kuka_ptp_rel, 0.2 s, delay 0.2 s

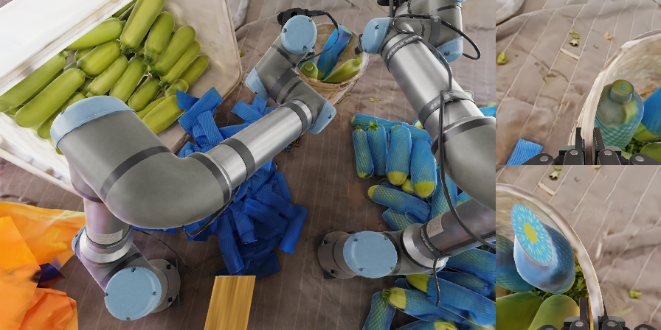R joints -96 -103 -93 -58 103 -8, 634 -446 258, 32 18 -93, 9 -98 -16, 8. L joints 36 -62 82 -142 -74 -44, 636 -214 251, 54 -26 -80, -15 -96 22, 9. Camera 49 69 920, 32 -11 -94, -15 -99 7

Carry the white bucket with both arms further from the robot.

R: PTP_REL {A1 -1.60, A2 -4.51, A3 6.26, A4 -2.13, A5 0.43, A6 -1.58}
R: GRIP(0.4)
L: PTP_REL {A1 0.72, A2 4.98, A3 -8.13, A4 2.98, A5 -0.40, A6 0.63}
L: GRIP(0.0)
